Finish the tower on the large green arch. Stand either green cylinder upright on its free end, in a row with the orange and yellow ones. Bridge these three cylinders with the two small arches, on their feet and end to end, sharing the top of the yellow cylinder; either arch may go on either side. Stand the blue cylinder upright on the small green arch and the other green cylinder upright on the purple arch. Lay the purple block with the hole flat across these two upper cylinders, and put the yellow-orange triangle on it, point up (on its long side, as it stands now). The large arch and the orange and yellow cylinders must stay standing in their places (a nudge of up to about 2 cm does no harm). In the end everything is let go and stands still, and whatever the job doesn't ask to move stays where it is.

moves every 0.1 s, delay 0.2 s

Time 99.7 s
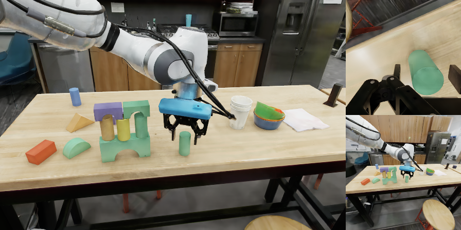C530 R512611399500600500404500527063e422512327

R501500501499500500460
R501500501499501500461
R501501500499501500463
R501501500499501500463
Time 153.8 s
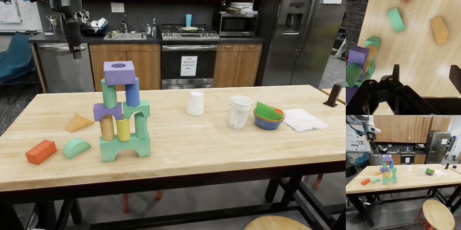C530 R428550418501600500451501587071e389484304

R477539523500489502500
R478540522500489502500
R480542521500489502500
R481543520500490502500
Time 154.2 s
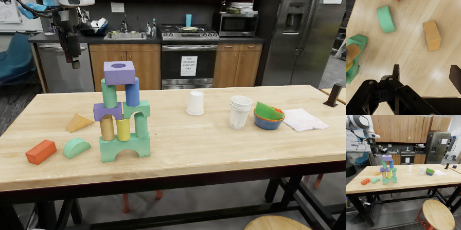C530 R422560425502600500441501581071e388486310

R482545519500490502500
R484545517500490502500
R486546515500491502500
R487546513500491502500
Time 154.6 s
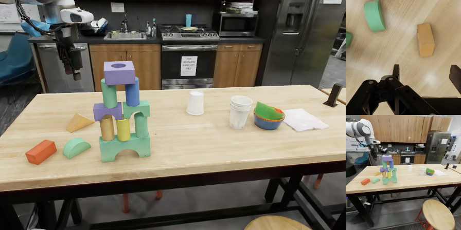C530 R417572431502600499433502575071e388489316

R488544510500492502500
R489541508500493502500
R491536506500494502500
R492532505501495502500
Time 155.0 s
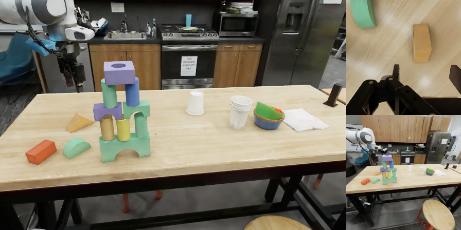C530 R415585435501600499427502569071e388492321

R493528503501496502500
R493524501501497502500
R494517500
R494515500
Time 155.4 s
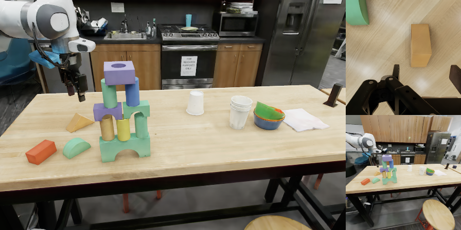C530 R414594436501600499424501565071e388495325

R494514499
R494513499
R495513499
R495513499
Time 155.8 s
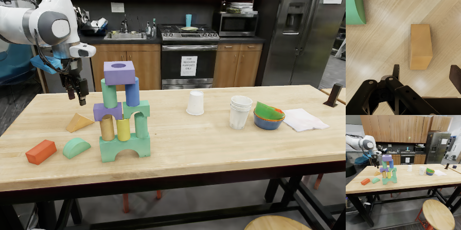C530 R414598437501600500424501564071e388496326

R495511499
R495511499
R495512499
R495510499
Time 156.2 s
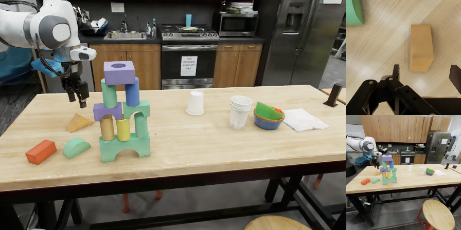C530 R414601437501600500423501564071e388496326

R495508498
R495506498
R495505498
R495504499
